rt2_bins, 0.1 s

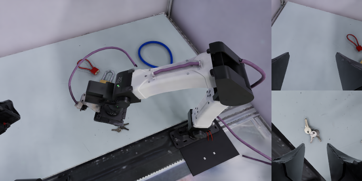R 146 -26 82, 19 28 -94, 87 -50 2, 41. L 227 299 261, 98 13 -15, 15 -97 18, 86. Camera -111 -10 700, 48 -18 -86, -37 -93 -1

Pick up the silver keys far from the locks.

0 128 130 126 126 129 130 135 128 128 128 128 128 128 0
